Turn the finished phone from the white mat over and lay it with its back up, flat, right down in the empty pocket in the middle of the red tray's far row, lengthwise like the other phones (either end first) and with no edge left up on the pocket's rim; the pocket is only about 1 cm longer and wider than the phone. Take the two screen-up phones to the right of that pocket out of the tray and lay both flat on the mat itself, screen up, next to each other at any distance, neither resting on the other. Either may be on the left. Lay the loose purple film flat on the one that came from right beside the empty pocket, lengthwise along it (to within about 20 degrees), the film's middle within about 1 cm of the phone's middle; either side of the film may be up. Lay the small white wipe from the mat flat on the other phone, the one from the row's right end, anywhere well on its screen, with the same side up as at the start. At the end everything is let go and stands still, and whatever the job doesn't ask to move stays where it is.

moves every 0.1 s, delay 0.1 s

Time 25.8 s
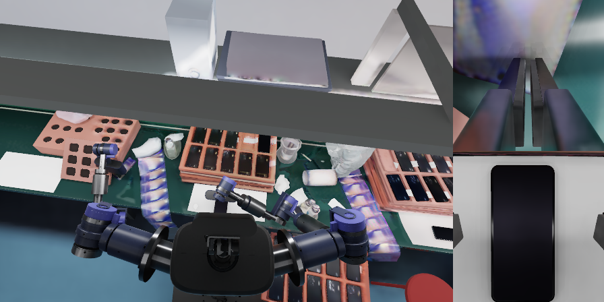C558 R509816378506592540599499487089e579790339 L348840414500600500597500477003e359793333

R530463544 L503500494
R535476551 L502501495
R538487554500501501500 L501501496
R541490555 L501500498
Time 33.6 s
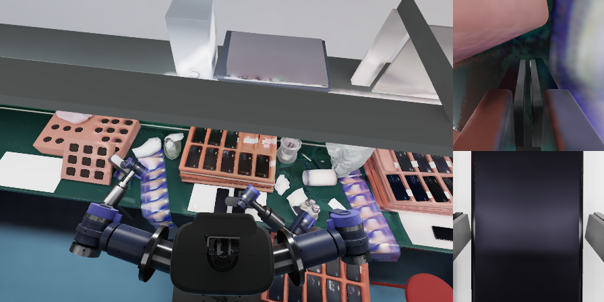C558 R531835373505591540599500488077e599804317 L339840430442575533565566463003e356794323

R500509499 L504500496
R500504500501500500514 L504501496
R500502500501500500511 L503501496
L503500497
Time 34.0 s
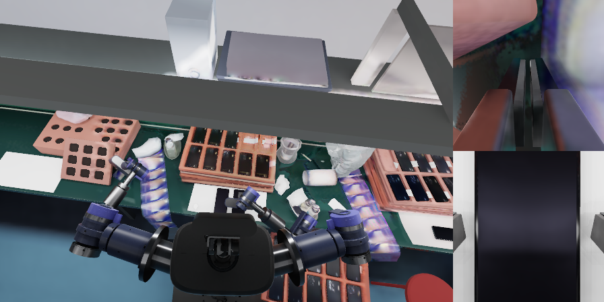C558 R532838373505591541599500488089e601805316 L340839429442575533565567463003e356795322

L502500497
hold
hold
hold
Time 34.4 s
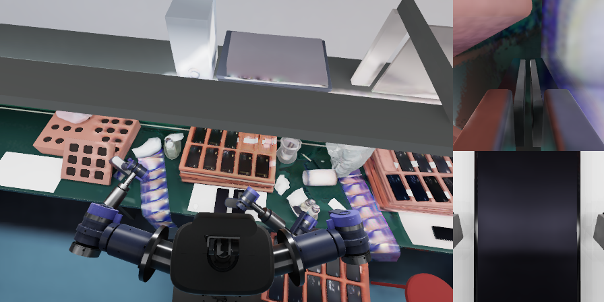C558 R532838373505591541599500488089e600805316 L341839428442575533565567463003e356795321

hold
R500493500 L502501498
R500485500 L504501496
R502471501 L506501494
R503458502 L507501491
R513450510499499501500 L508500490
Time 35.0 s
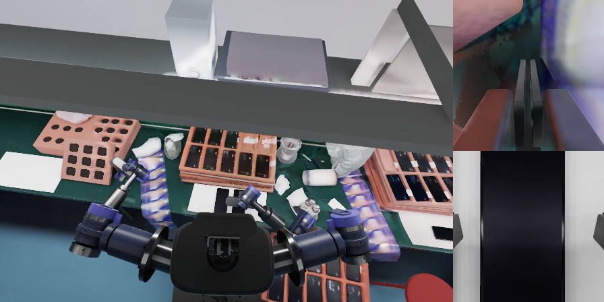C558 R533827373506591540599499488089e598803321 L343839426442574533565567464003e357796320

R523446518498499501500 L508501490
R536454528498499500500 L508501491
R546464535498498500500 L508500490
R551471538497498501500 L508500490
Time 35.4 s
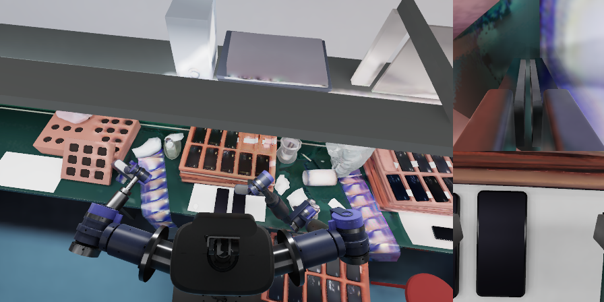C558 R548807383504593537600500491089e600798334 L346839421442574533565567464003e357797317

R553475539497498501500 L508501490
R554477539497498500500 L506501492
R554477538497498500500 L505500494
R547480533498498500500 L503495497499500497500
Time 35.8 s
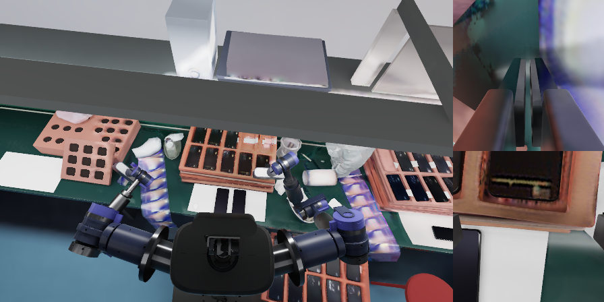C558 R571797398502594533600500495089e612792346 L349839418442574533565567464003e358797315

R540483529498498500500 L501491500497499495500
R527488520 L501488501496498491540
R517492512 L503487502496497488540
R507497505 L507494502493496484540
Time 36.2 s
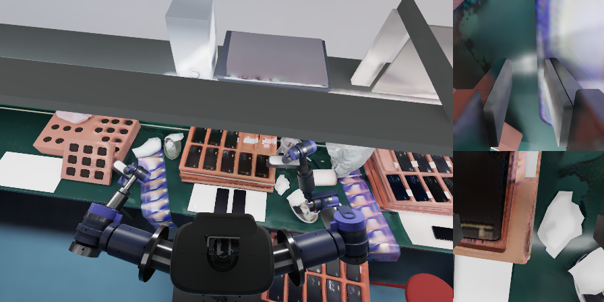C558 R583791407501595531600500497089e621788352 L351836417451583526574555461042e359797320

R502499501 L513500502491496480540
L514501502492495479528
Re506497504 L514501502492495479508
Re507496504 L514501503492495480500
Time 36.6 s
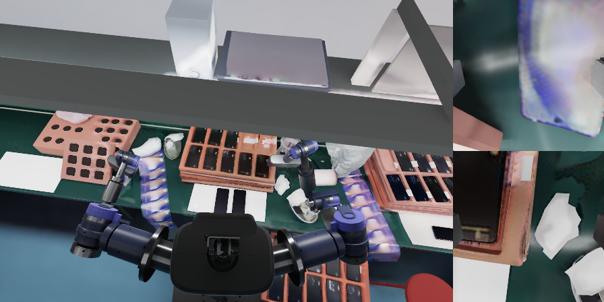C558 R584791407501595531600500497089e622787353 L356837417478597511589525461085e362795330

L513500503492495481500
L509499502494497486500
L506499502497498491500
L503500501499499496500
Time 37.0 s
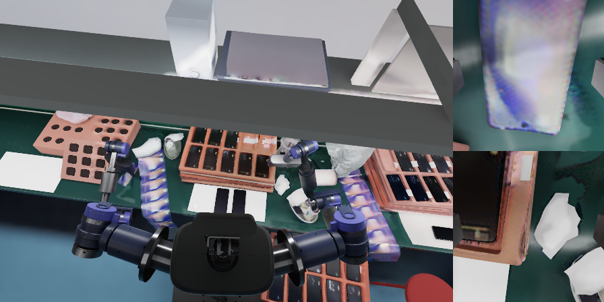C558 R584791407501595531600500497088e623787353 L360837417499600500594501465085e364794337

hold
hold
hold
hold
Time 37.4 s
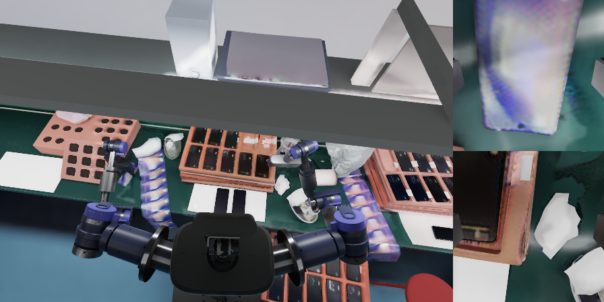C558 R584791407501595531600500497088e624786354 L360837417499600500594500465085e364793338

L499502500500502500493
L498504499500504500493
L497506498500505500500
L497507498500505500500
L498505499
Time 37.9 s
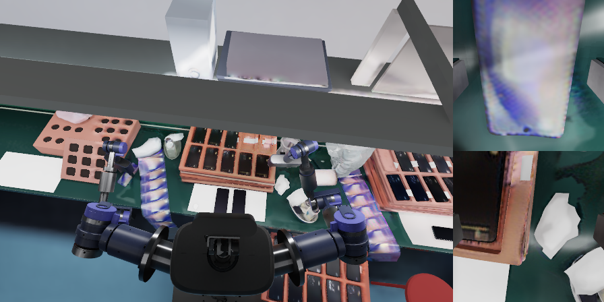C558 R584791407501595531600500497089e624786354 L359839417500600501591500458079e363793337

L499504499
L500503500
L500503500
hold
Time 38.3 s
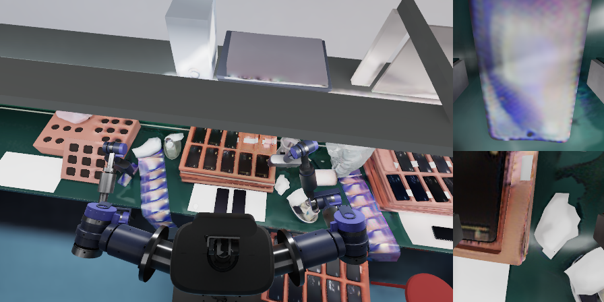C558 R584791407501595531600500497088e624786354 L359840417500600501591500458079e363794336

hold
L500500500500500500487
L500500500500500500487
hold
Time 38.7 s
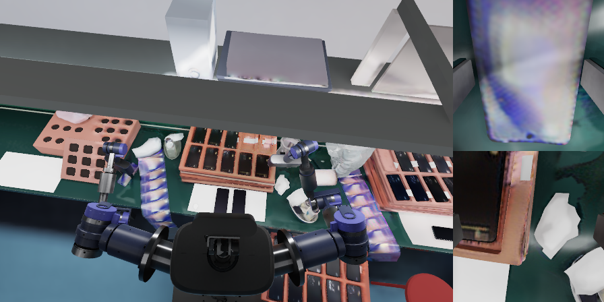C558 R584791407501595531600500497088e624786354 L359840417500600501591500458067e363794336

hold
hold
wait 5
L500500500500500500511
L500500500500500500511
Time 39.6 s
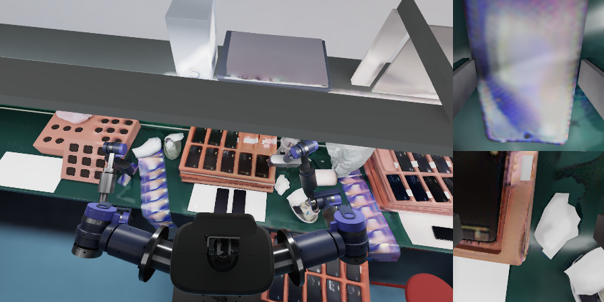C558 R584791407501595531600500497088e624786354 L359840417500600501591500458074e363794336

hold
hold
L500501501
L500501501
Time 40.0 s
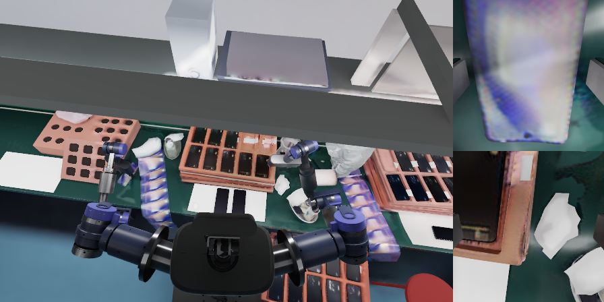C558 R584791407501595531600500497088e624786354 L359841417500600500591500458077e363794336

hold
hold
L500501500500501500488
L500501500500500500488
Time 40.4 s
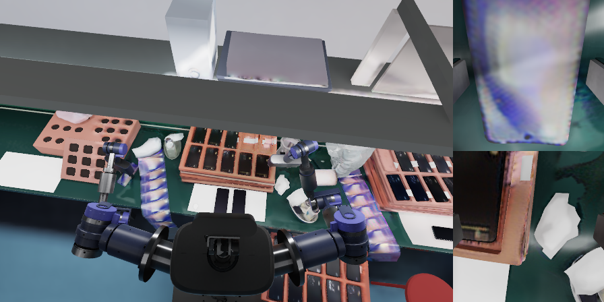C558 R584791407501595531600500497088e624786354 L359841417500600501591500458070e363794336

hold
hold
hold
L500500500500500500506
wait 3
L499497497
L498494495
L495492490
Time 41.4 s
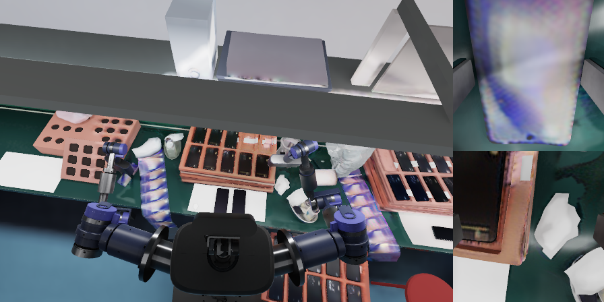C558 R584791407501595531600500497088e624786354 L359840416500600500591500458070e362794335

L493490486
L495489484
L498488483
L509483482500497500500
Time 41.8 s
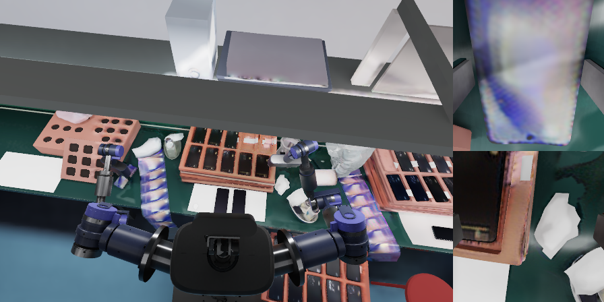C558 R584791407501595531600500497088e624786354 L357835410500600500591500458070e361795332

L518479481500495500500
L525480482500495500500
L529481484500495500500
L538488486500495500500
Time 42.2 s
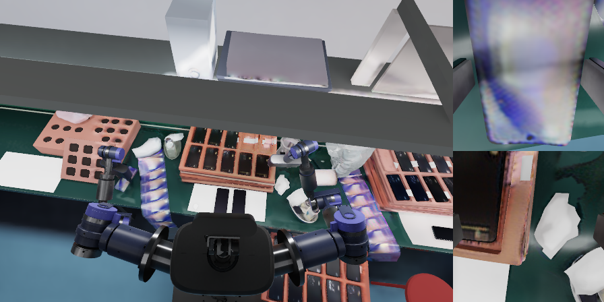C558 R584791407501595531600500497088e624786354 L366826401499600500594501466070e367797330

L546494487500495500500
L552497489500496500500
L554499490500496500500
L554500490500496499500
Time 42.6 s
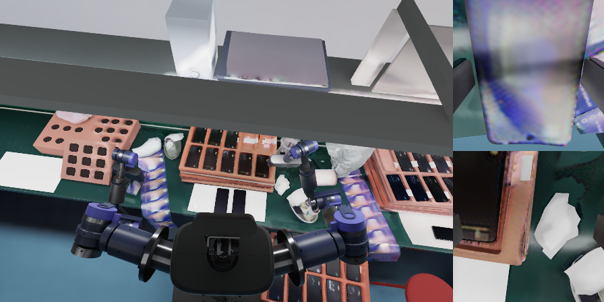C558 R584791407501595531600500497088e624786354 L387825396499600500596501474070e380801329

L555501489500496499500
L556501490500496500500
L554501490500497500500
L554501490500497500500
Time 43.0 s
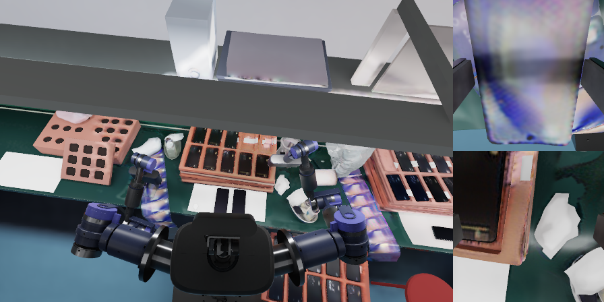C558 R584791407501595531600500497088e624786354 L410825391499600500598501480070e396803327

L554501490
L555501491500499499500
L554502491500498499500
L555502491
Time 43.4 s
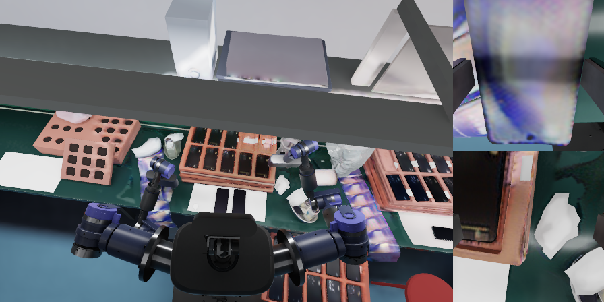C558 R584791407501595531600500497088e624786354 L433826386500600500599500484070e410803324

L555501491500499500500e521496500
L552501491500498500500e515495504
L549502492
L541501493
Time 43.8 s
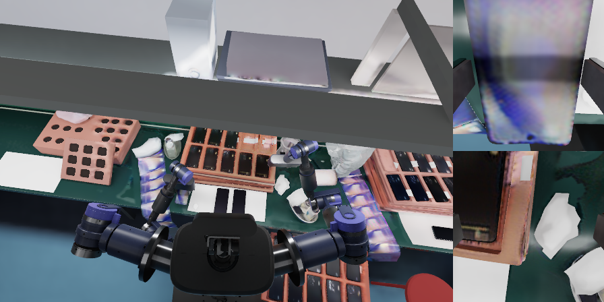C558 R584791407501595531600500497088e624786354 L455827382500600500599500486070e420801324

L534500494500499500500
L522500497e496497512
L513500498e486499517
L504500500
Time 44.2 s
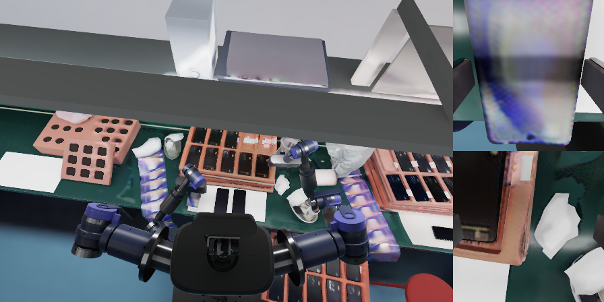C558 R584791407501595531600500497088e624786354 L466827380499600500599501488070e424800325

hold
hold
hold
L508501499
L514501498
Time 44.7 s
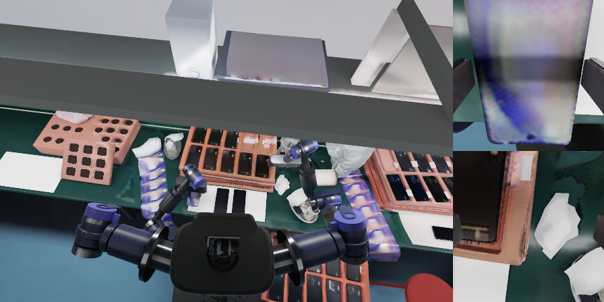C558 R584791407501595531600500497088e624786354 L467827379499600500599501487070e423799327

L531501495e507495510
L545502493e512491514
L555502493
L563503491
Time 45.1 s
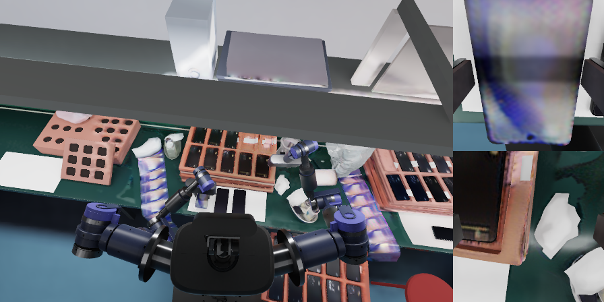C558 R584791407501595531600500497088e624786354 L485828376499600500599501488070e429796330

L559505491500500499500e526485511
L551508492e517486515
L527516497
L507522500
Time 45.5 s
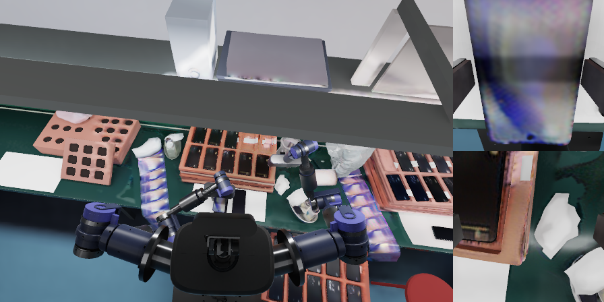C558 R584791407501595531600500497088e624786354 L506832373501600501599499487070e437792333

L500517499e486501511
L499510499e485499518
L498505501500500501514
L499501501500500500512
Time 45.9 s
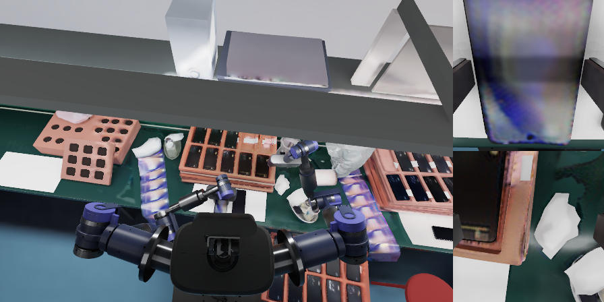C558 R584791407501595531600500497088e624786354 L506837372500600500599500488080e434792336

Le494498510
Le494497510
hold
hold
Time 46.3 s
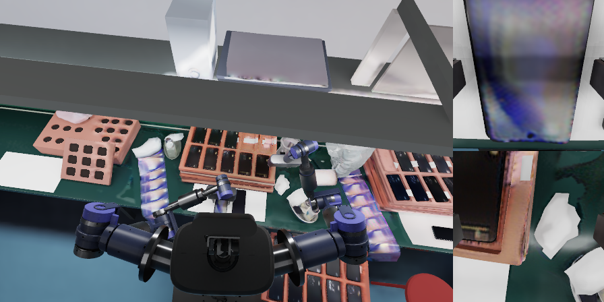C558 R584791407501595531600500497088e624786354 L505838373500600500599500488082e432791339

hold
hold
hold
hold
hold
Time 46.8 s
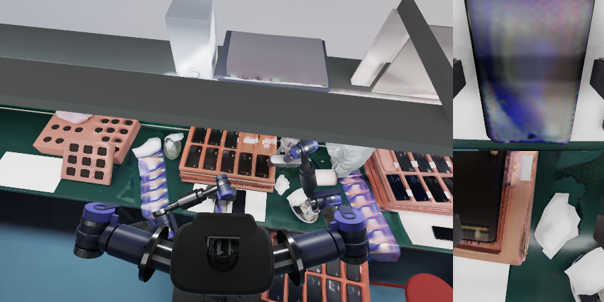C558 R584791407501595531600500497088e624786354 L505838372500600500599500488082e432791339

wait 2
L500494500
L500488500
L495478500500497500500e496493517
L489470501500495500500e493492521
L467474502500488501500
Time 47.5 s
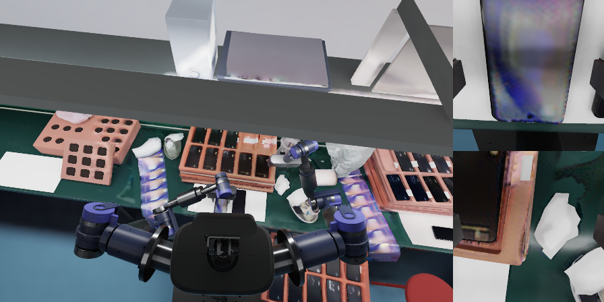C558 R584791407501595531600500497088e624786354 L503829372500600500600500492082e430791342

L449481500500479500500
L440487500500476500500
L437489500500475500500e463514492
L446491499500479500500e467510495
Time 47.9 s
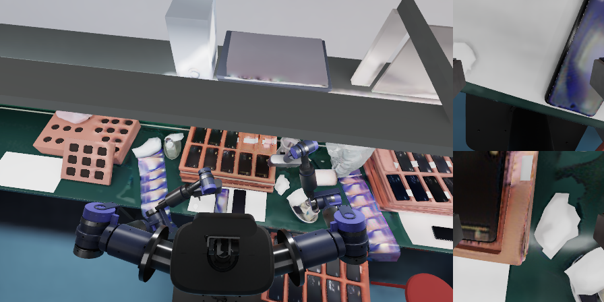C558 R584791407501595531600500497088e624786354 L479821374501600500596499527082e420794340

L453493500500483501500
L469496500499488500500
L482497500500493500500
L492498500500496500500
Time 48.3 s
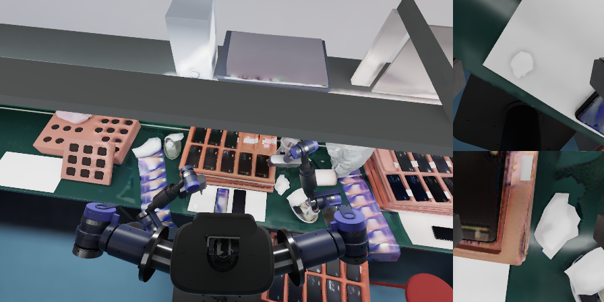C558 R584791407501595531600500497088e624786354 L465819374500600500589500545082e412797338

hold
hold
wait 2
L502506496
L504511493
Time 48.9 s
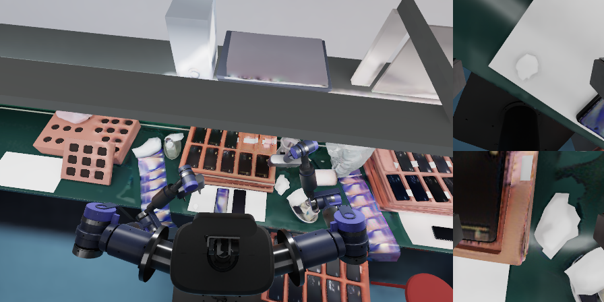C558 R584791407501595531600500497088e624786354 L465819373501600500589499546082e410798336

L507522486500501500463
L510531480501501500463
L507531483500500501481
L503528490500500501495
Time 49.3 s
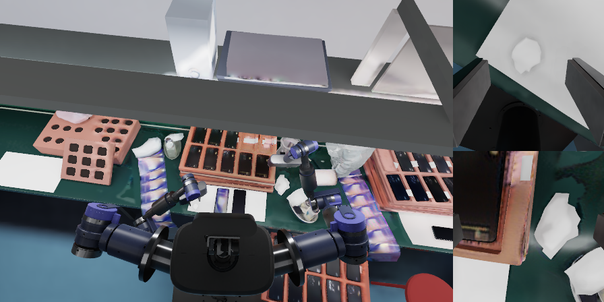C558 R584791407501595531600500497088e624786354 L468831366500600500589500545047e407801330

L501522496
L500517499
L500509500
L500502500
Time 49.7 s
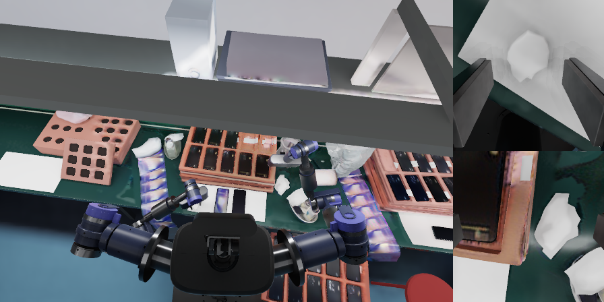C558 R584791407501595531600500497088e624786354 L469837366500600501589500546045e405802327

hold
hold
L500503500499499499492
L501505500499497499492
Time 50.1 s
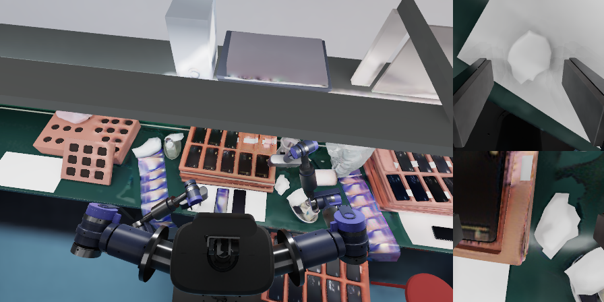C558 R584791407501595531600500497088e624786354 L469838366501600500589499546040e404802326

L501505500
L501505500
L500503500
hold
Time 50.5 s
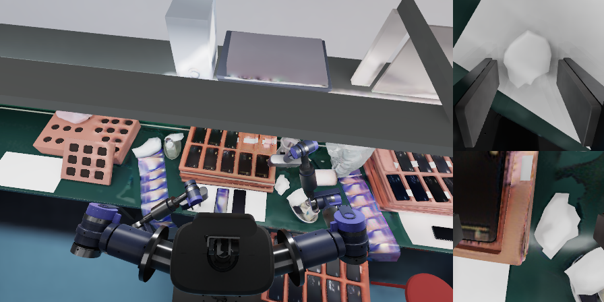C558 R584791407501595531600500497088e624786354 L469840366501600500588499548038e404803326

L500500500500500500485
L500500500500500500485
hold
hold
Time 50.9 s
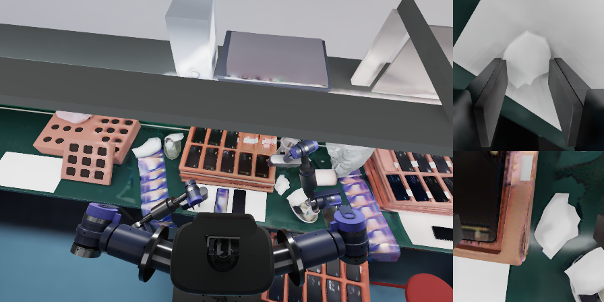C558 R584791407501595531600500497088e624786354 L469840366501600500588499548026e404803326

hold
hold
L500500500500500500507
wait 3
L500494500
L500488500
L504478501
L508470501
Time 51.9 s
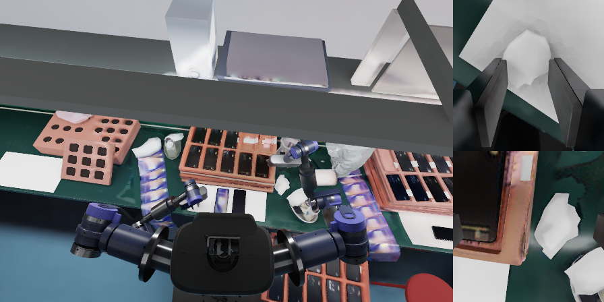C558 R584791407501595531600500497088e624786354 L468836366500600500588500548026e407802327

L524472502
L537476503
L547486503
L552495504e532484520
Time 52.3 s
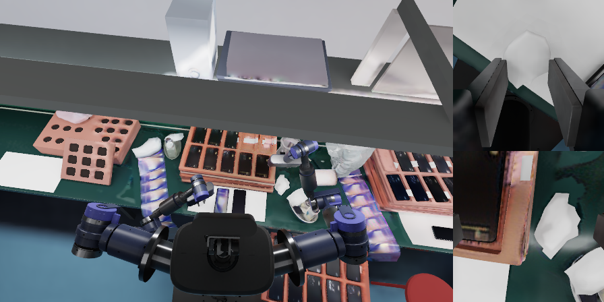C558 R584791407501595531600500497088e624786354 L482826366500600499588500548026e420797333

L553498504e530481523
L553498504
L554498504
L554498503
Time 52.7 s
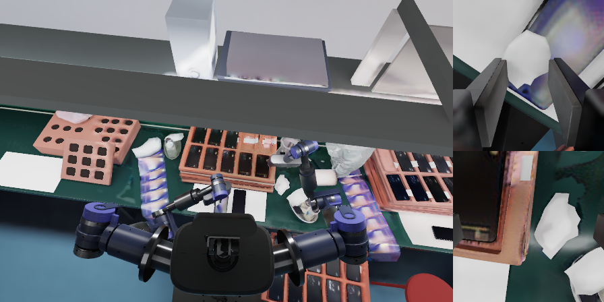C558 R584791407501595531600500497088e624786354 L502826367500600499588500548026e433790339

L554498503e531471522
L553498503e526465532
L543502505
L535506504
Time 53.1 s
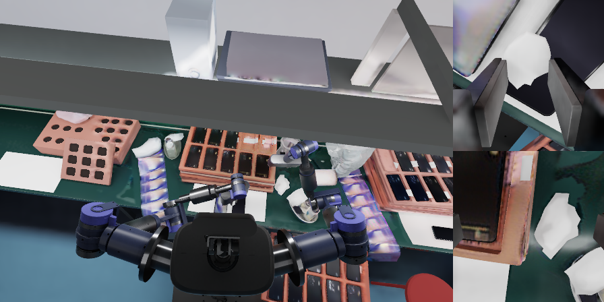C558 R584791407501595531600500497088e624786354 L527826369501600500588500548026e446778348

L518510503e504480521
L504512501e495492514
L499507501
hold
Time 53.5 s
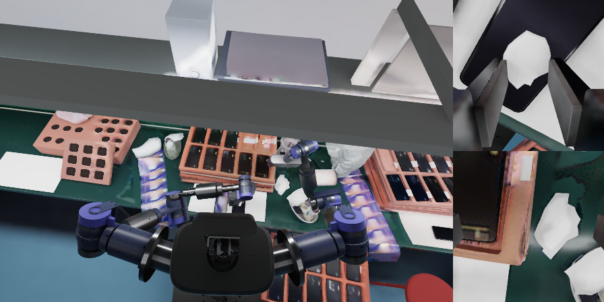C558 R584791407501595531600500497088e624786354 L532830368501600499588500548026e449772353

hold
hold
L500505501
L500510501
L500513500
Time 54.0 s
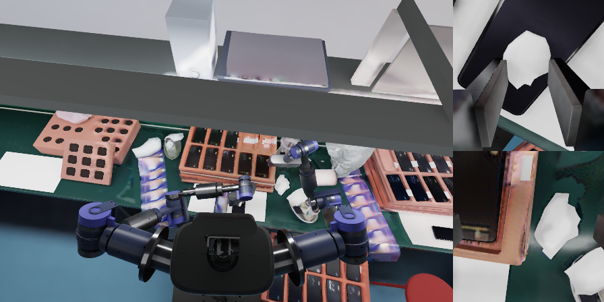C558 R584791407501595531600500497088e624786354 L532832368501600500588499548026e448772354

L500514500e495494511
L500511500e494491515
L499507502
L500503501500500500519
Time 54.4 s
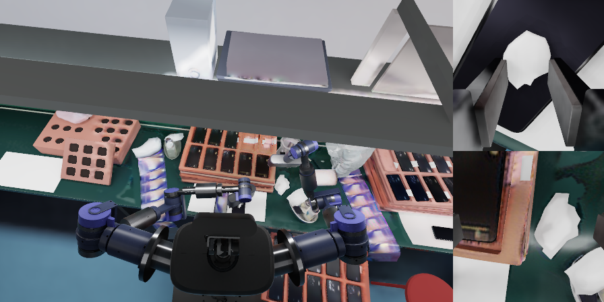C558 R584791407501595531600500497088e624786354 L532837368501600500588499548026e446771357

L500501500500499500519
L500500500500500500505e498493508
Le498493509
hold
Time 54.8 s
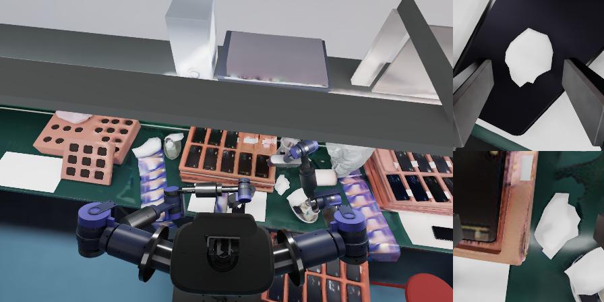C558 R584791407501595531600500497088e624786354 L532837368501600499588500548045e446770358

hold
hold
L500493500
L500487500
